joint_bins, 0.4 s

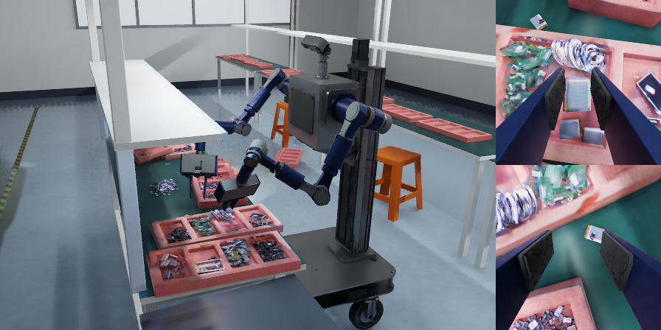R joints -46 98 72 -59 26 83 -45, 550 -22 90, 19 42 -89, 91 -40 0, 50. L joints -114 -91 113 -100 -38 98 43, 469 146 100, 10 -58 -81, -98 -18 0, 26. Camera 940 1678 857, -32 -88 -34, -94 34 0

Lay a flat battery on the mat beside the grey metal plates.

125 121 127 119 140 138 111 148 123 121 131 138 136 120 119 35
